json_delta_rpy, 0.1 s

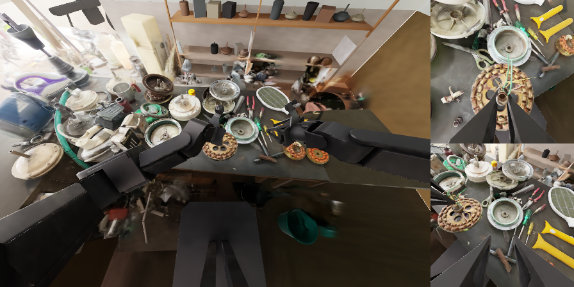R 507 -201 214, 62 44 -65, 58 -81 0, 40. L 511 11 163, 43 -37 -82, -51 -85 12, 14. Base. Camera 216 25 600, 50 0 -86, 0 -100 0

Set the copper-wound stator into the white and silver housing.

{"left": {"position": {"x": 0.6, "y": -1.4, "z": 2.7}, "rotation": {"roll": -0.3, "pitch": -0.3, "yaw": -0.1}, "grip": 0.00}}
